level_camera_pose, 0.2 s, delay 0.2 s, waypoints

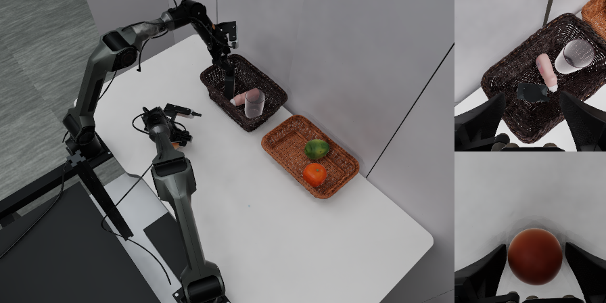R -191 1096 732, 11 95 30, 96 -2 -28, 83. L -1 930 952, 46 89 1, 4 -1 -100, 77. Camera 1119, 0 85 53, 100 0 0
R452774433511595530596498472083 L500732488546589501504499400077

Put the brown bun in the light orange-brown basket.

R452770433511595530596498471015 L500732488547588500504498400078
